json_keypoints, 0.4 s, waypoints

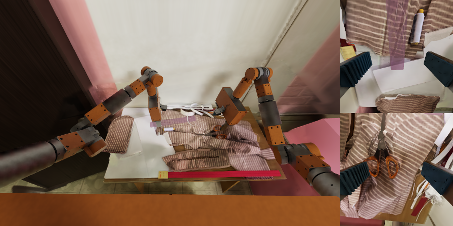R 517 -256 84, -4 17 -98, 98 20 0, 88. L 548 62 64, -2 -11 -99, -99 -10 4, 88. Base. Camera 60 -1 699, 64 0 -77, 1 -100 0
{"right": {"points": [521.5, -276.9, 201.8, 464.3, -266.9, 83.8, 570.0, -244.9, 83.7]}, "left": {"points": [551.3, 74.9, 183.3, 494.7, 56.3, 65.9, 602.1, 67.0, 62.2]}, "base": [0.0, 0.0, 0.000]}

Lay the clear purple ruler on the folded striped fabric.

{"right": {"points": [521.5, -276.9, 201.8, 467.3, -266.3, 83.8, 566.9, -245.6, 83.7]}, "left": {"points": [551.3, 74.9, 183.3, 497.5, 56.6, 65.8, 599.3, 66.7, 62.3]}, "base": [0.0, 0.0, -0.001]}
